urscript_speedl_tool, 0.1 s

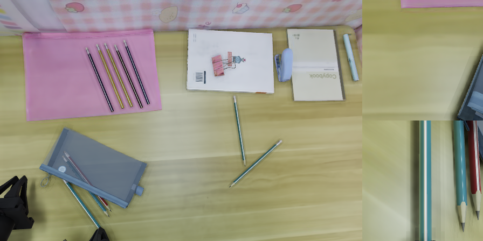R -148 600 -156, -21 80 55, 77 -21 60, 6. L -313 555 -37, -4 65 76, 100 0 4, 14. Camera 624, 6 98 18, 100 -6 0

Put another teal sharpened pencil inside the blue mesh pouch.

speedl(in_tool([0.064, 0.015, 0.064, 0.00, 0.00, 0.00]), a=5) # right
rq_move(253) # right
speedl(in_tool([0.000, 0.000, 0.000, 0.00, 0.00, 0.00]), a=5) # left
rq_move(219) # left
